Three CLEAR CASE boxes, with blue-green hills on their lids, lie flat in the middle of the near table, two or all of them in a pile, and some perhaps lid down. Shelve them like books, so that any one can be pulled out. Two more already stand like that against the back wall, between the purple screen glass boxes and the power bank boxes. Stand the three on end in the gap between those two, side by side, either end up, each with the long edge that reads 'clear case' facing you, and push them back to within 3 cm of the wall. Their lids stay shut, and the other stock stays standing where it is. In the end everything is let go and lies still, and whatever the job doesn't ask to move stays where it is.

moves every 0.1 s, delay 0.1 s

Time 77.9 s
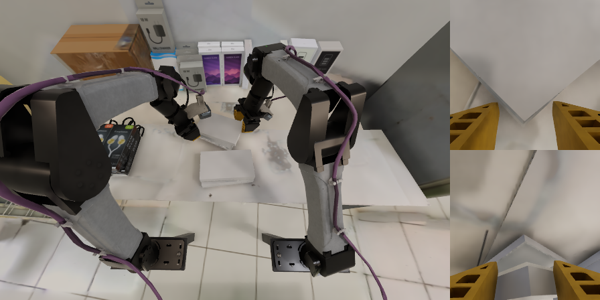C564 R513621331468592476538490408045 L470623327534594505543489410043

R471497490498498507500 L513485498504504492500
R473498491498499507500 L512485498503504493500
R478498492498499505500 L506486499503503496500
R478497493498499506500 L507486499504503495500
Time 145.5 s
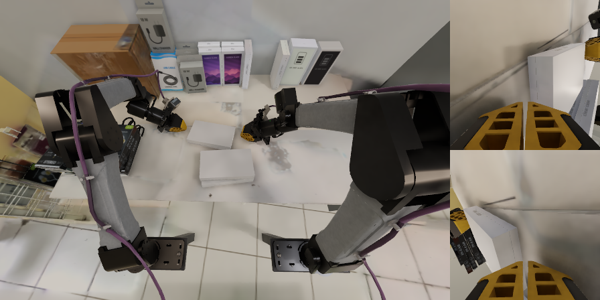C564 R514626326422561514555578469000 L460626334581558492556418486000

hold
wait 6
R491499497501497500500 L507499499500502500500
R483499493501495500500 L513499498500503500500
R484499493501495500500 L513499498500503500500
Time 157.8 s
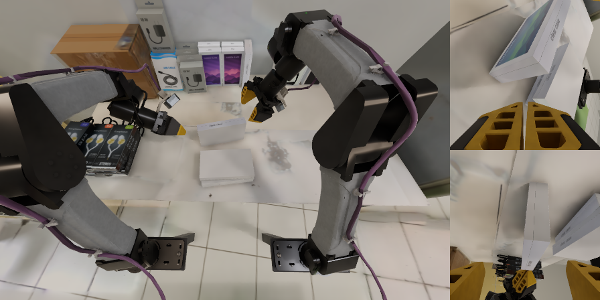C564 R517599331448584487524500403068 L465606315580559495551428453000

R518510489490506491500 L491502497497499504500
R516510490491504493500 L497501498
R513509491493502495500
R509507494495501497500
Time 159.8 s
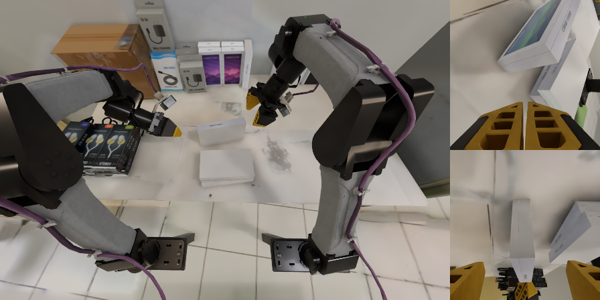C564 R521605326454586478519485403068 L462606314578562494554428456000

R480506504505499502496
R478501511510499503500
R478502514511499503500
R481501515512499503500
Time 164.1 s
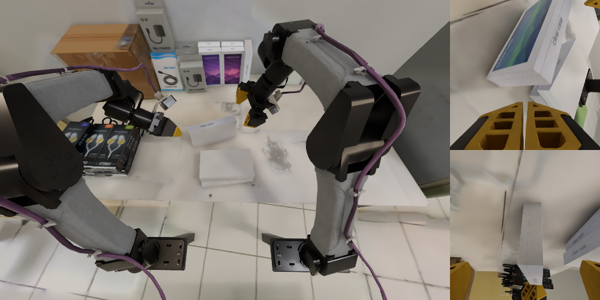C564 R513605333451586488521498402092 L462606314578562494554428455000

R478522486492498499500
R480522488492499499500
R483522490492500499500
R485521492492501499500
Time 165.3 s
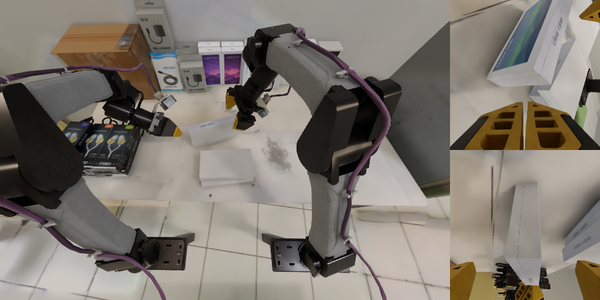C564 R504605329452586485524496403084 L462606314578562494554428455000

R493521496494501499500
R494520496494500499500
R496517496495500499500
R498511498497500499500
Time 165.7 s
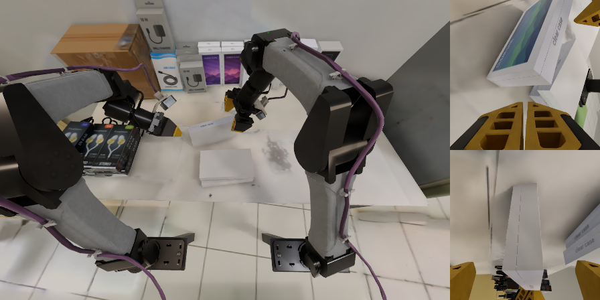C564 R502610328453586481523491403084 L462606314578562494554428455000

R500503499
hold
R500498500
R500498500
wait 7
R500498500500500500460
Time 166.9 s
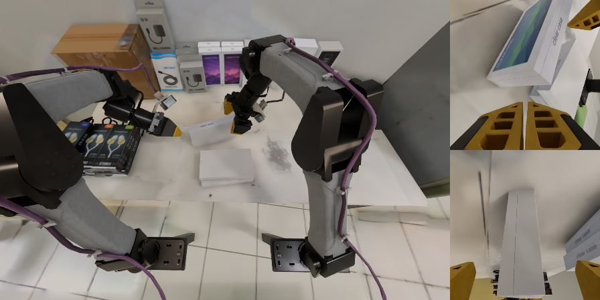C564 R502611328453586480523491403084 L462606314578562494554428455000

R500498500500500500460
R500498500500500500460
R500498500500500500460
R500498500500500500465
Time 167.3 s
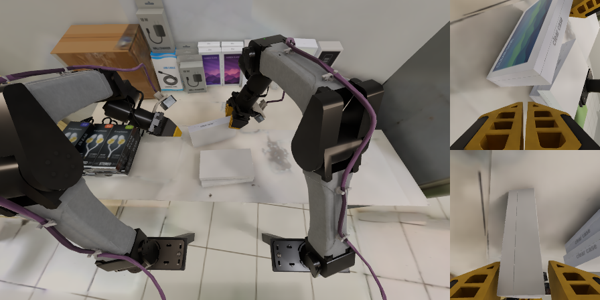C564 R502611328453586480523490403029 L462606314578562494554428455000

R500499501500500500472
R500499501501500500473
R500499501501500500473
R500487502504500502490
R500475502508500503490
R500463503515500505490
R500452503523500508490
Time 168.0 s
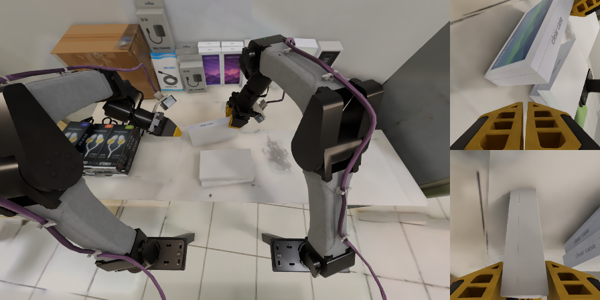C564 R503610327453586482523492403028 L462606314578562494554428455000

R503447506527497503490
R504446511529493498490
R502447515528490494490
R502450514527487491490
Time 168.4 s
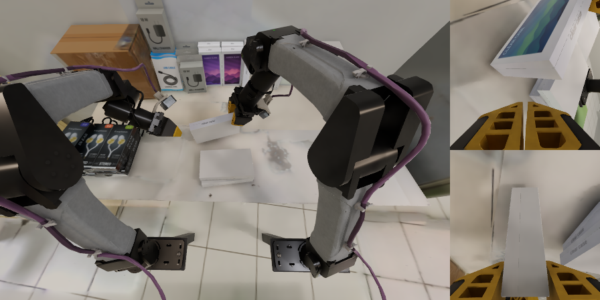C564 R505604328458591495527507404028 L462606314578562494554428455000

R505448513526486490490
R508448511525486489490
R513450511524487487490
R515452511524487486490
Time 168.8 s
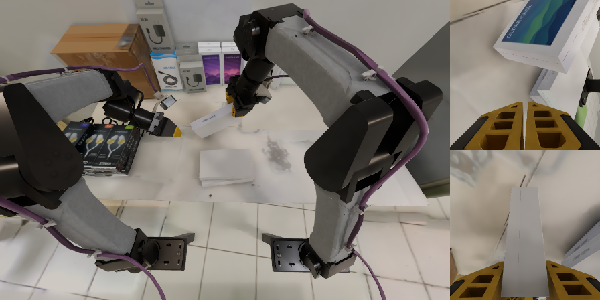C564 R506596332470595507541519411028 L462606314578562494554428455000

R517452513524486486490
R518452515525486485490
R520451517526486485490
R521451519526486484490
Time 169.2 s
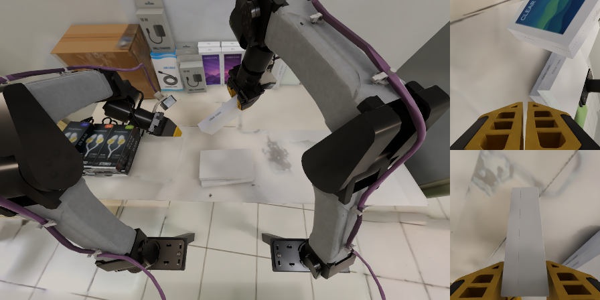C564 R510590335484597517555523420028 L462606314578562494554428455000

R523448521527485484490
R524443523529485484490
R526442525530485484490
R527438527531485484490
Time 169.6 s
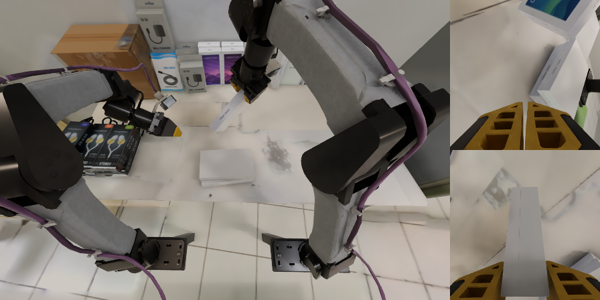C564 R515586338496596527573521435028 L462606314578562494554428455000

R528435531533486485490
R530435533534486484490
R533439534535486484490
R537442536535487484490
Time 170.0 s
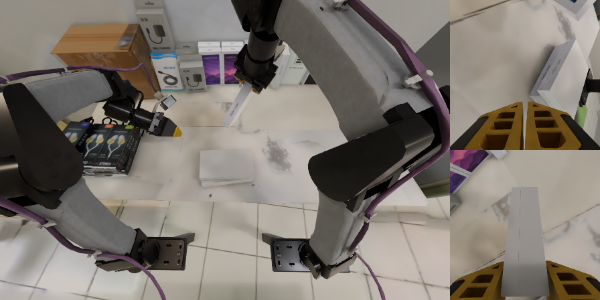C564 R519580342501592540584521450028 L462606315578562494554428455000

R539444538536488484490
R537442541537488484490
R527441536534492488490
R525441536535492488490
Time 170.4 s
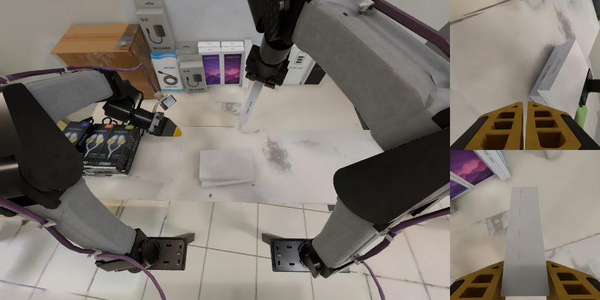C564 R527581347505586550593514466028 L462606315578562494554428455000

R526441536537490488490
R530444535539489487490
R528441532536493490490
R520435530533497494490
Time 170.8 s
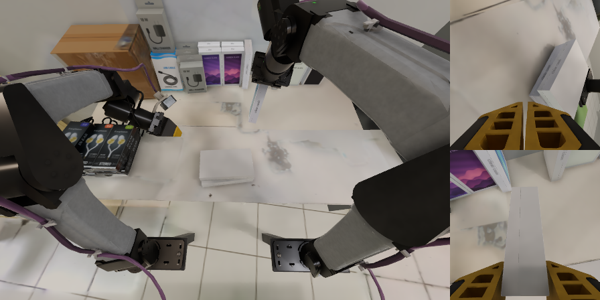C564 R533584350506581559598507481028 L462606315578562494554428455000

R511429528531500498490
R509430523529502500490
R515435524532498496490
R521444525535494493490
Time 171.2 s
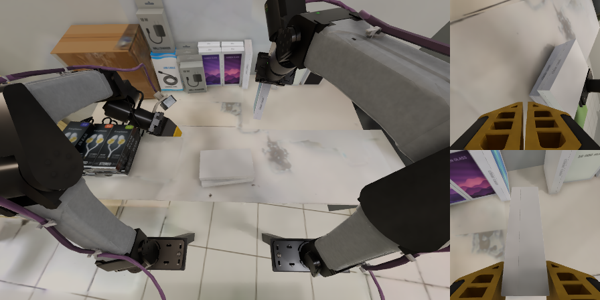C564 R533583353505576564599506486028 L462606315578562494554428455000

R524453527538491490490
R521453528534494493490
R513453530531496497490
R505449530529497500490
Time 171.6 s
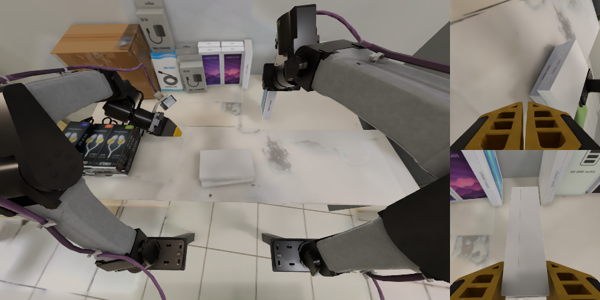C564 R540587353506570571600497494028 L462606315578562494554428455000

R502450529527498503490
R504454526525499503490
R507458523523500503490
R507461523521501503490
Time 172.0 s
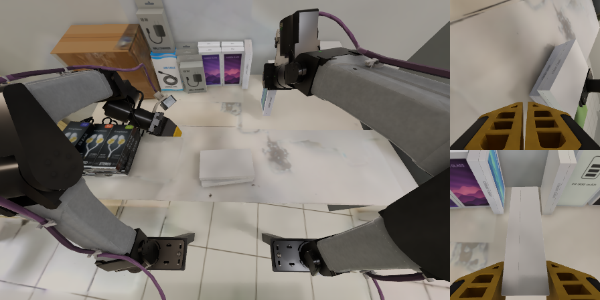C564 R540587356504565576600497497028 L462606315578562494554428455000

R507463522520501503490
R506463523521501503490
R505464523520501503490
R505464522520501503490
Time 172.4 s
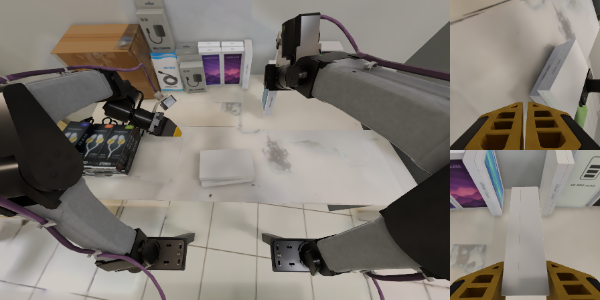C564 R541588357504565576600498497028 L462606315578562494554428455000

R504462521519501503490
R504462521519501502490
R504463521519501502490
R504463521519501502490
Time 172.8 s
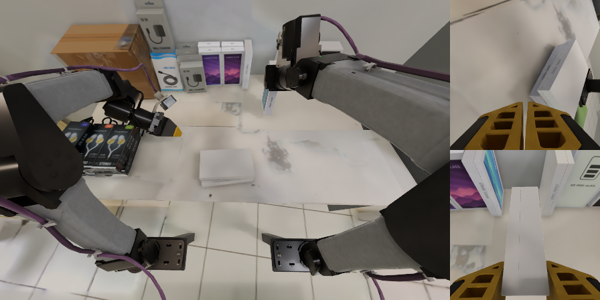C564 R541588357504564577600498497028 L462606315578562494554428455000

R503464520518501503490
R501466518517501503490
R499469515515500502490
R497472513513500502490
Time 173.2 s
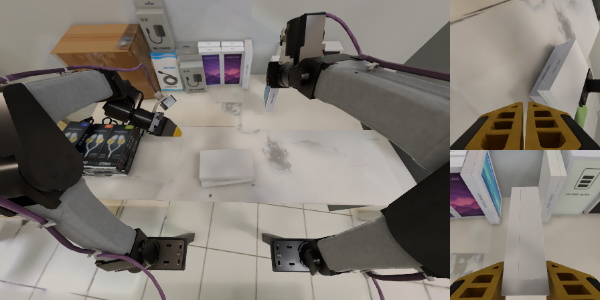C564 R542585360504559581600498496028 L462606315578562494554428455000

R497476510511500502490
R498479508509500502490
R498482506508500501490
R499486504506500501490
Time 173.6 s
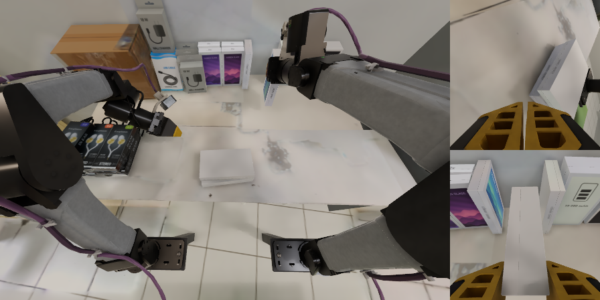C564 R542582362504554584600499496028 L462606315578562494554428455000

R499490502504500501490
R500493500
R500496498
R500497498
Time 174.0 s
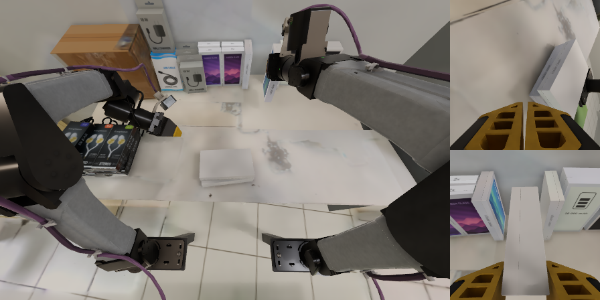C564 R542580363503551586600500496028 L462606315578562494554428455000

R500497498
R500497499
R500498499
hold
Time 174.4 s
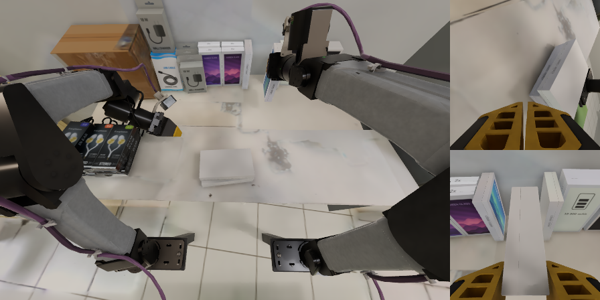C564 R542579362503551586600500496028 L462606315578562494554428455000

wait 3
R503506508
R506510517
R510514525501499500490
R512517533
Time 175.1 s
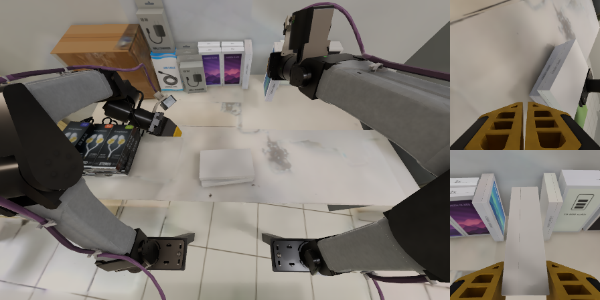C564 R543579363503550586600501496028 L462606315578562494554428455000

R510520543
R507521548
R503520548
R501519545501497500490
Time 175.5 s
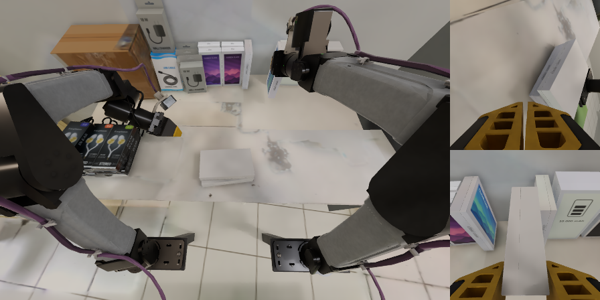C564 R547584374505550586600500494028 L462606315578562494554428455000

R501515534501497500490
R502517527
R504520524
R503518521
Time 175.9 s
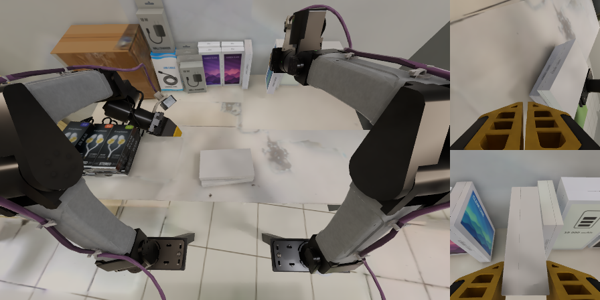C564 R548586380504550587600500495028 L462606315578562494554428455000

R502521518
R502523515
R500519514
R500522513
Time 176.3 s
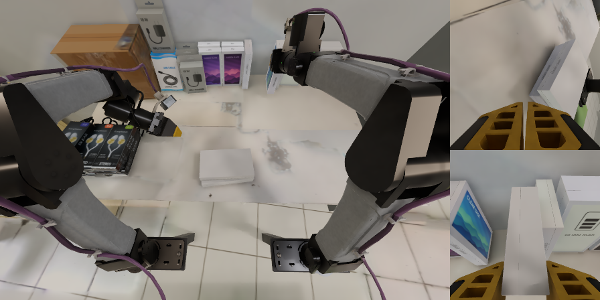C564 R549588382504549587600500495028 L462606315578562494554428455000

R501526511
R502529510
R502533509
R502537508497499500490
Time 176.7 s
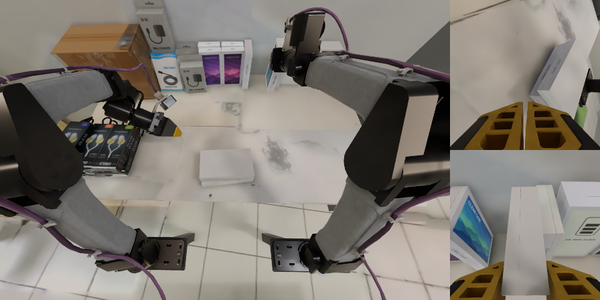C564 R549587383504546589600501496028 L462606315578562494554428455000

R502541507496499500490
R501540506495498500490
R501537506495498500490
R501532506496499500490
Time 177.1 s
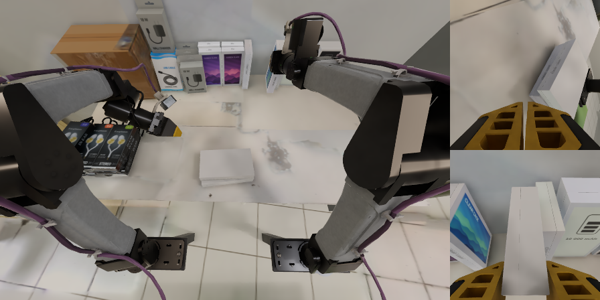C564 R549590383503547588600501496028 L462606315578562494554428455000

R501529506496499500490
R501530506496499500490
R501530506496499500490
R501528505496499499490
